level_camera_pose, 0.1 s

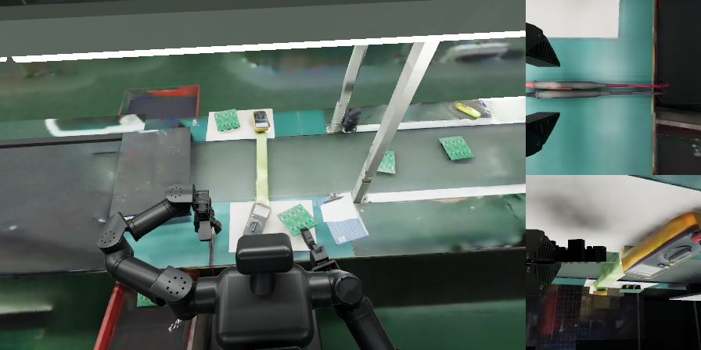R 161 1216 516, -31 30 91, -10 -96 28, 3. L -250 1251 532, -1 100 3, -100 -1 -7, 54. Camera 1319, -1 83 55, 100 1 0
R540804379469530591490404528003 L438813383499600503400499493054

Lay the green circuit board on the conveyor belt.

R540803379469529591491404527000 L438813383499600503400499493055
